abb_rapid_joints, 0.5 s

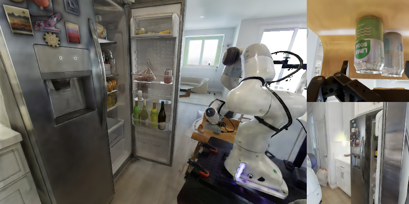R joints -70 41 5 -124 -141 136 161, 199 -571 711, -9 -79 -61, 100 -9 -3, 88. Camera 80 633 1254, 55 -78 -30, -81 -58 2
MoveAbsJ [-69.6,41.0,4.6,-123.7,-140.6,136.5,161.4], vmax, fine, tool0;
g_MoveTo 88.0;

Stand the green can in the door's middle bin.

MoveAbsJ [-77.9,40.9,10.0,-123.2,-145.4,138.6,159.8], vmax, fine, tool0;
